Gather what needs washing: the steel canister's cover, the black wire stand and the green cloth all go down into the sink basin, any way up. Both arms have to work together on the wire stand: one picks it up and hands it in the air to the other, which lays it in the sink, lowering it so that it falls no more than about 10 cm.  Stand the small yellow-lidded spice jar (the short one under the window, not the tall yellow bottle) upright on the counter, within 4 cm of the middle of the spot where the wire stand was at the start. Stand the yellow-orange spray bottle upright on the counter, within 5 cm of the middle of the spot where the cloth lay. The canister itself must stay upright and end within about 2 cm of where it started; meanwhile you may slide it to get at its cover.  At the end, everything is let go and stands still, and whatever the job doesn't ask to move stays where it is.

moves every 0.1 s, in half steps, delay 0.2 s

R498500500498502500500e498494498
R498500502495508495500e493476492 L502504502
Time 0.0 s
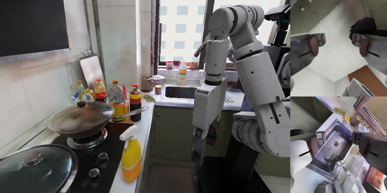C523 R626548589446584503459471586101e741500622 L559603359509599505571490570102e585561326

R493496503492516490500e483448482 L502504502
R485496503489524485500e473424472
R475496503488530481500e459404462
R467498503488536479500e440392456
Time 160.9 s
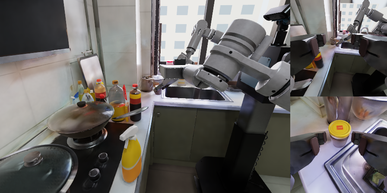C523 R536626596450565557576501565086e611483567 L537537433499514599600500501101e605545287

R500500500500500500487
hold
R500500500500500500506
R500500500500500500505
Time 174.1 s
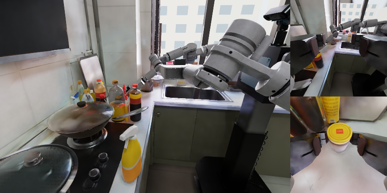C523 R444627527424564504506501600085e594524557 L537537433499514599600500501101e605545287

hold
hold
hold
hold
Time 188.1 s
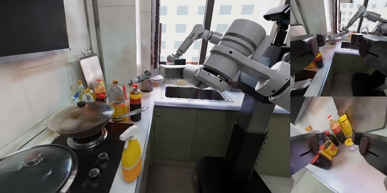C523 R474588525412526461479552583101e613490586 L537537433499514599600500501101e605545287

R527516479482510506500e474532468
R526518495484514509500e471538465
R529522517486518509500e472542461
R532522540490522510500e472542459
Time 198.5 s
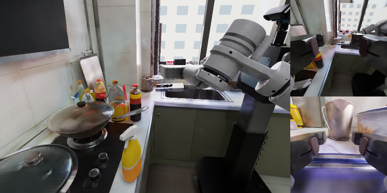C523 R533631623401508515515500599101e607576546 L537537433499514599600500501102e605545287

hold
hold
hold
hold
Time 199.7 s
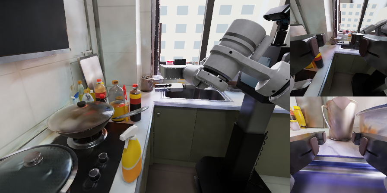C523 R530631623401507508509500600101e608579551 L537537433499514599600500501102e605545287

R479500520500486502500
R477504511500492500500
R474502505
R471502500
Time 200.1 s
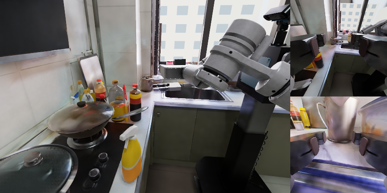C523 R525632626400506499499501600101e609581561 L537537433499514599600500501101e605545287

R472500498
R480500498
R484500490500490500500
R481500482500480500500
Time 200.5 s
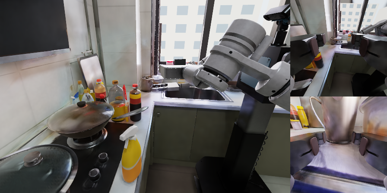C523 R520633627400507499499501600101e609581562 L537537433499514599600500501101e605545287

R481500484502478500500
R488500481502482500500
R493500476500484500500
R491500474500484500500
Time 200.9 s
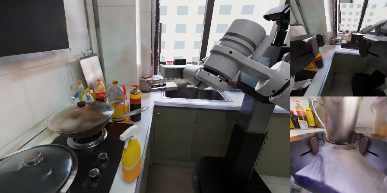C523 R515632623401506486486500599101e610582568 L537537433499514599600500501102e605545287

R493500484500488500500
R496500483500488500500
R495500476500488500500
R493500476500488500500
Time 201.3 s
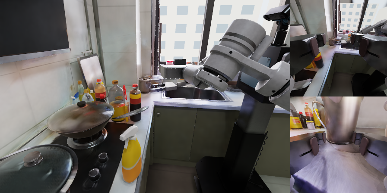C523 R514632618403506475475501597101e612584573 L537537433499514599600500501101e605545287

R489500477500488498500
R486498479500488498500
R485498476500488498500
R485498476503488497500
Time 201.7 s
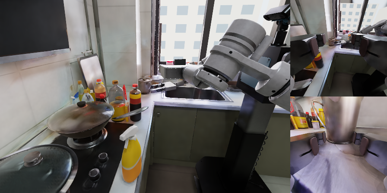C523 R512632613406507467467501594101e613584577 L537537433499514599600500501101e605545287

R484498478503490497500
R486498481500490498500
R486496479501490496500
R486496479503492495500
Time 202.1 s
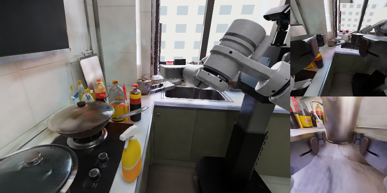C523 R509632607409509459459501591101e613583579 L537537433499514599600500501101e605545287

R487494477503492497500
R487496475503492497500
R487496475503492495500
R486494472503490495500
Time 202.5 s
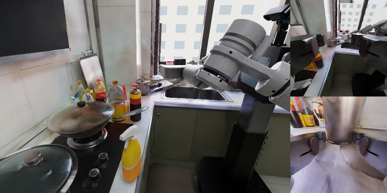C523 R506632604412513454454500589101e612581580 L537537433499514599600500501101e605545287

R488494479503492497500
R492496480
R491498477500496498500
R490498471503496497500
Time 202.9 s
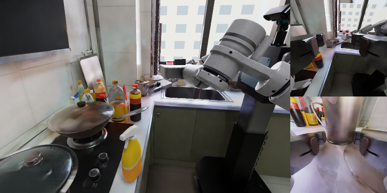C523 R504631599415517450449500586101e610578580 L537537433499514599600500501101e605545287

R492496472503496497500
R490496471501496496500
R489496473502496498500
R491496474502496498500
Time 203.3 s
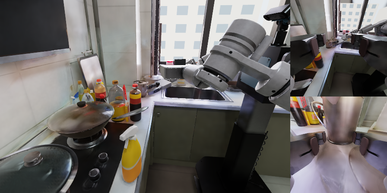C523 R502631594417520448447501585101e609577576 L537537433499514599600500501101e605545287

R492498472501496496500
R490498471503496497500
R490496471503496497500
R521476498503502497500
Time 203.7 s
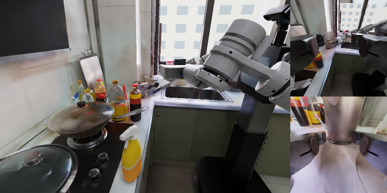C523 R500631588419522445444501583101e607575573 L537537433499514599600500501101e605545287

R552456524503506497500
R560448534503510497500
R560448536502510498500
R533470519
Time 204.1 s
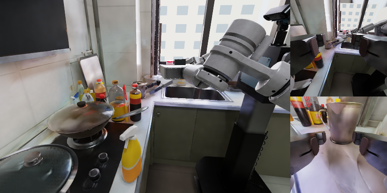C523 R507625589419526448446500584101e605572568 L537537433499514599600500501101e605545287

R508492508
R500500500
hold
hold
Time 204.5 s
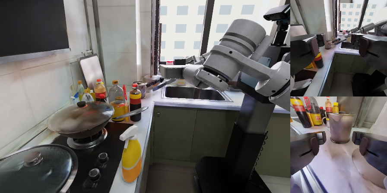C523 R513619592417527450449500586101e604569567 L537537433499514599600500501101e605545287

hold
hold
hold
hold
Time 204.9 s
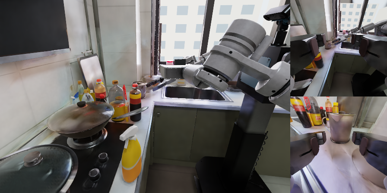C523 R513619592417527450449500586101e604569567 L537537433499514599600500501101e605545287

hold
hold
hold
hold
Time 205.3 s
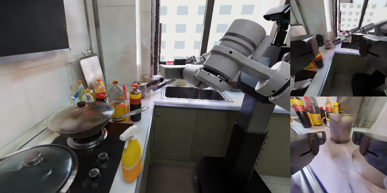C523 R513619592417527450449500586101e604569567 L537537433499514599600500501102e605545287

hold
hold
hold
hold
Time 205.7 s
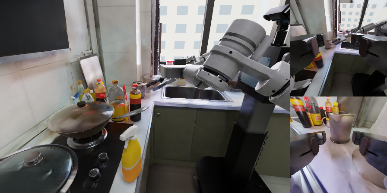C523 R513619592417527450449500586101e604569567 L537537433499514599600500501101e605545287

hold
hold
hold
hold
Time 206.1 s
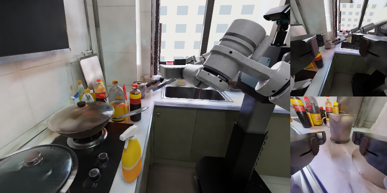C523 R513619592417527450449500586101e604569567 L537537433499514599600500501101e605545287

hold
hold
hold
hold
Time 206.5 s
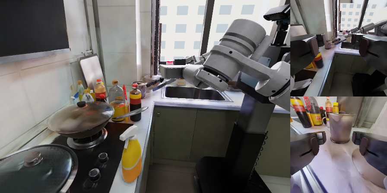C523 R513619592417527450449500586101e604569567 L537537433499514599600500501102e605545287

hold
hold
hold
hold
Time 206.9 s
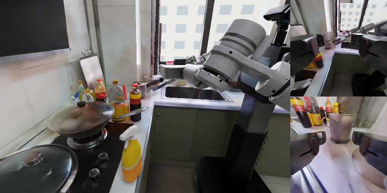C523 R513619592417527450449500586101e604569567 L537537433499514599600500501101e605545287

hold
hold
hold
hold
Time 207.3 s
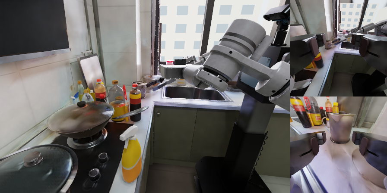C523 R513619592417527450449500586101e604569567 L537537433499514599600500501101e605545287

hold
hold
hold
hold
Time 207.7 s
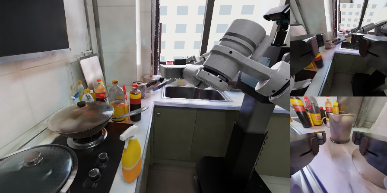C523 R513619592417527450449500586101e604569567 L537537433499514599600500501102e605545287

hold
hold
hold
hold
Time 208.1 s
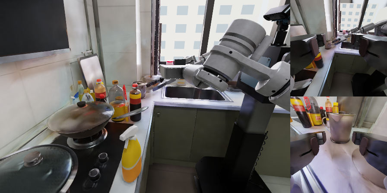C523 R513619592417527450449500586101e604569567 L537537433499514599600500501101e605545287

hold
hold
hold
hold
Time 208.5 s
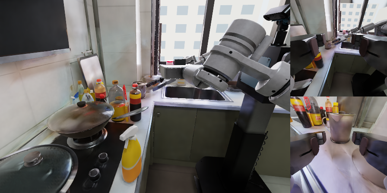C523 R513619592417527450449500586101e604569567 L537537433499514599600500501101e605545287

hold
hold
hold
hold
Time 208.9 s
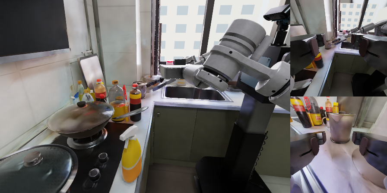C523 R513619592417527450449500586101e604569567 L537537433499514599600500501101e605545287

hold
hold
hold
hold
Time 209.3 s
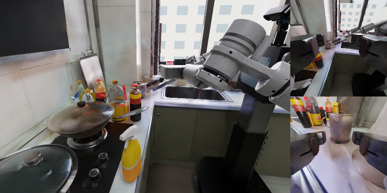C523 R513619592417527450449500586101e604569567 L537537433499514599600500501101e605545287

hold
hold
hold
hold
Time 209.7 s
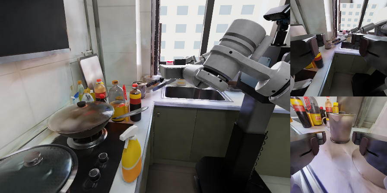C523 R513619592417527450449500586101e604569567 L537537433499514599600500501101e605545287

hold
hold
hold
hold
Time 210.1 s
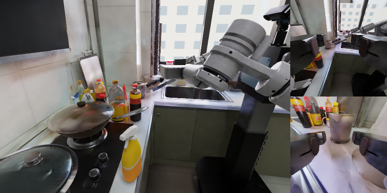C523 R513619592417527450449500586101e604569567 L537537433499514599600500501101e605545287

hold
hold
hold
hold
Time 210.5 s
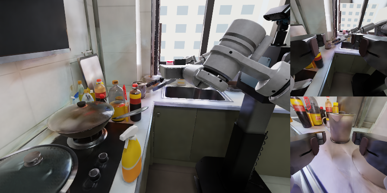C523 R513619592417527450449500586101e604569567 L537537433499514599600500501101e605545287

hold
hold
hold
hold
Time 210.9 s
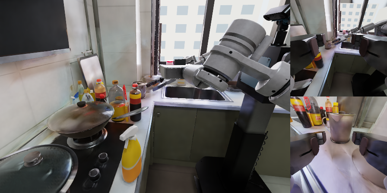C523 R513619592417527450449500586101e604569567 L537537433499514599600500501101e605545287

R502498500e498498498
R502498502499504504500e497494495
R503496505498508508500e495490495
R505492505499510512500e495486495
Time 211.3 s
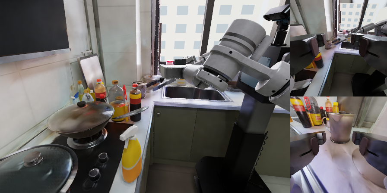C523 R513620593417526451449500586101e603569567 L537537433499514599600500501101e605545287

R505490505499512516500e493482496
R505490503498514518500e493478496
R506492499498518520500e491474496
R508490493496520520500e489470494
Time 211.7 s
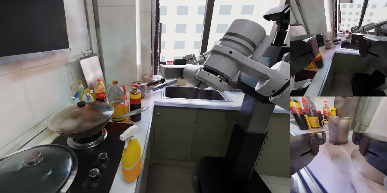C523 R514618593411517457456496590101e602565565 L537537433499514599600500501101e605545287

R508490483496520520500e489468494
R506488473496522518500e487464493
R502486464494522517500e488460491
R498480454495522515500e489458495
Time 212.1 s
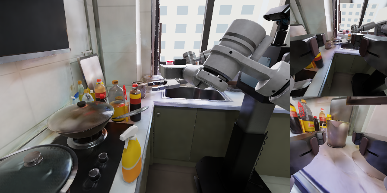C523 R515617590405503470470491595101e600559563 L537537433499514599600500501102e605545287

R497476448493520513500e489456495
R494470441493520513500e491458496
R493468439494518511500e492460498
R491464439492516507500e492460498
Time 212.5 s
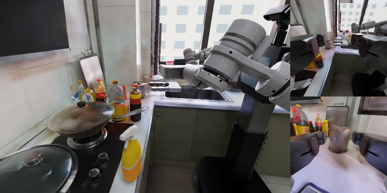C523 R515613580401492486486491599101e598551562 L537537433499514599600500501101e605545287

R492462443492514507500e494462499
R491462449495510505500e496470501
R493468458495508503500e498474502
R495472468497506503500e498482502
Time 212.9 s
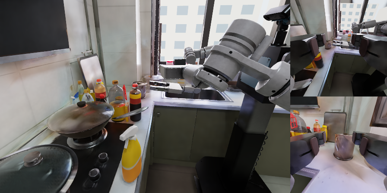C523 R514605568401486497498495600101e596543562 L537537433499514599600500501101e605545287

R496484481e500492502
R497494493e500496500
hold
hold
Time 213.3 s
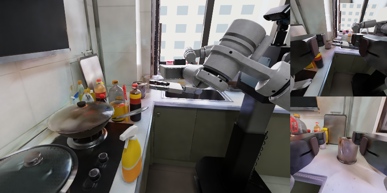C523 R513601562401485501501496600101e596540562 L537537433499514599600500501102e605545287

hold
hold
hold
hold
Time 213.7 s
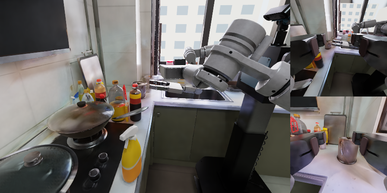C523 R513601562401485501501496600101e596540562 L537537433499514599600500501101e605545287

hold
hold
hold
hold
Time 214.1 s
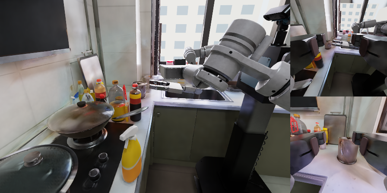C523 R513601562401485501501496600101e596540562 L537537433499514599600500501101e605545287

hold
hold
hold
hold
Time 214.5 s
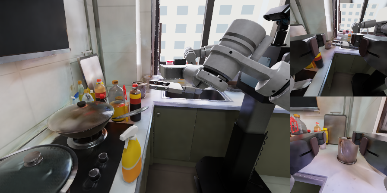C523 R513601562401485501501496600101e596540562 L537537433499514599600500501102e605545287

hold
R493494503500504502500e500498500
R476482509502512502500e498486498
R455464517501520504500e497470493
